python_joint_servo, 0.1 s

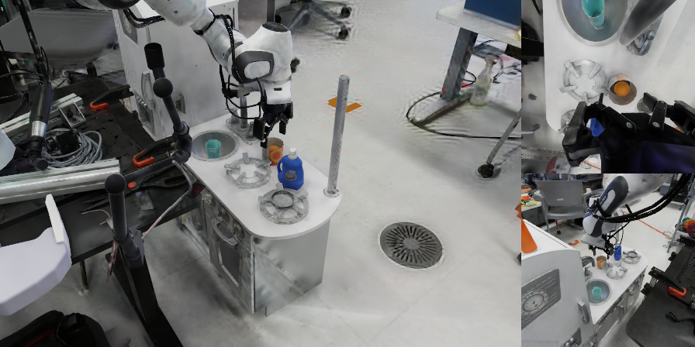R joints 11 86 -15 -56 21 140 64, 708 21 71, -1 0 -100, 94 33 -1, 87. Camera 85 -890 865, 41 65 -64, 84 -54 0
arm.servo_j([0.190, 1.506, -0.259, -0.981, 0.369, 2.444, 1.123])
arm.gripper.move(0.087)

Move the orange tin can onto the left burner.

arm.servo_j([0.192, 1.518, -0.260, -0.967, 0.366, 2.442, 1.128])
